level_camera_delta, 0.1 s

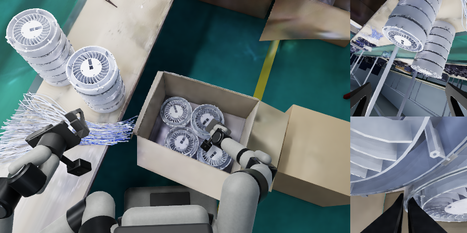R 214 1370 404, 28 90 33, -77 0 64, 5. L -275 712 233, -2 62 79, -86 39 -32, 89. Camera 1075, 0 95 32, 100 0 0

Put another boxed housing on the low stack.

R500500500500500500495 L500500500500500500499
